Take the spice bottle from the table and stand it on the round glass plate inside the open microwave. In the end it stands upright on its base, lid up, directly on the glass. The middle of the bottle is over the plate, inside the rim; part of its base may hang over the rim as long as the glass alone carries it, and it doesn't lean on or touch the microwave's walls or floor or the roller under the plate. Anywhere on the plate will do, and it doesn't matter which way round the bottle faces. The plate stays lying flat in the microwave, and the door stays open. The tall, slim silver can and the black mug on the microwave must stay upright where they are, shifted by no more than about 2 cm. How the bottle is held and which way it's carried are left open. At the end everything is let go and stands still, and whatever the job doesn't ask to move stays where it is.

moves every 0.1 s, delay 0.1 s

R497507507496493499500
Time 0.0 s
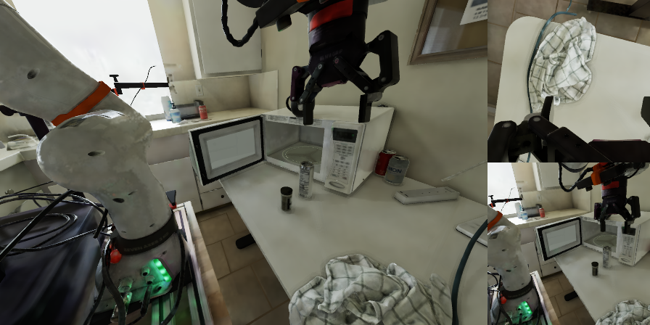C524 R533522316500598481443516581089e415442314

R494513515491487498500
R491519522487481497500
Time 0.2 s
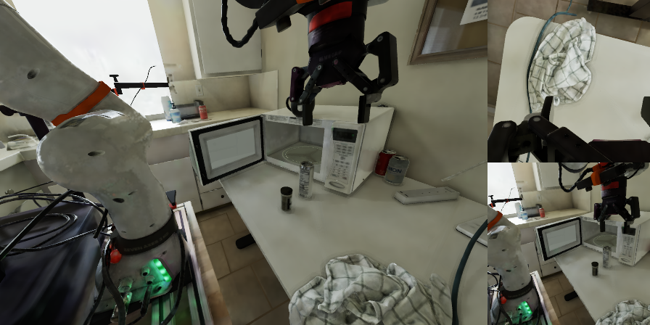C524 R533523316500598479441517579089e415442314

R490521526485477496500
R488521526485476496500
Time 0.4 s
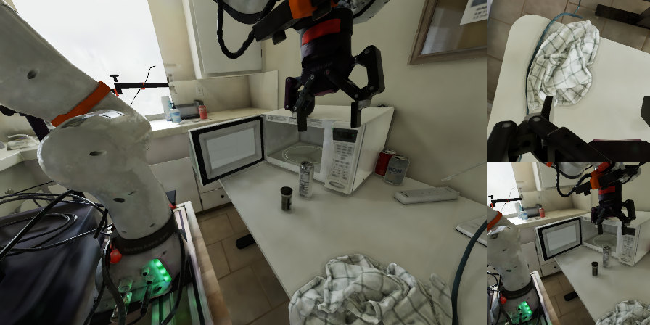C524 R532526320502596473435521573089e414442314

R488520524485475495500
R488519523486475495500
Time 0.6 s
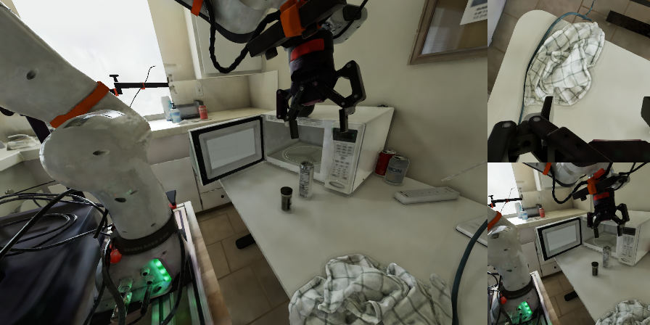C524 R531530324506594466427527563089e413442315

R488519523486475495500
R488519524486475495500
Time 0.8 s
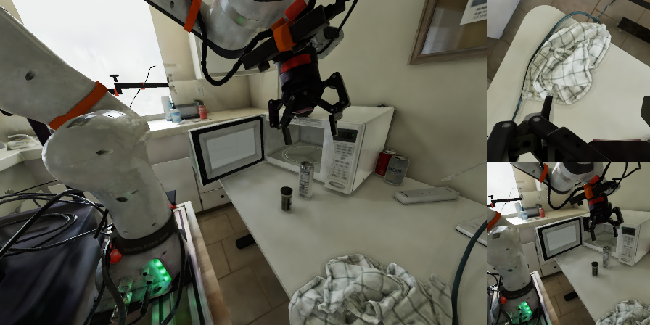C524 R529533328511591460421533552089e412442314

R489518524486475495500
R489518524486475495500
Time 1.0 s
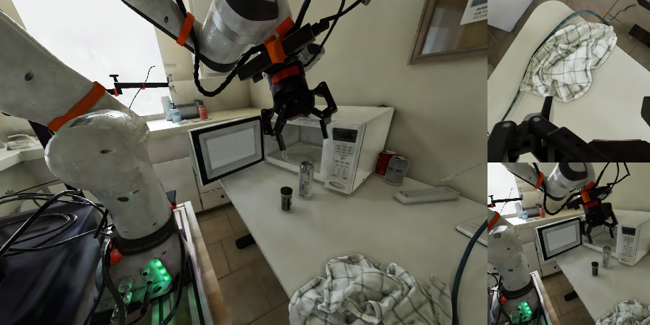C524 R527537333519587454415538536089e411443314

R490518524486475496500
R490519524486475496500
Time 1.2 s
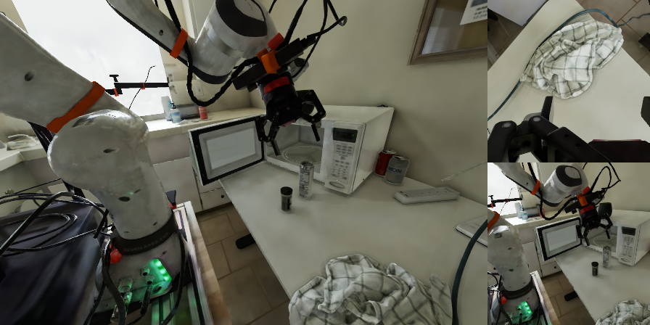C524 R526541336526583451412541523089e410443314

R490519525486475495500
R491520525486476495500
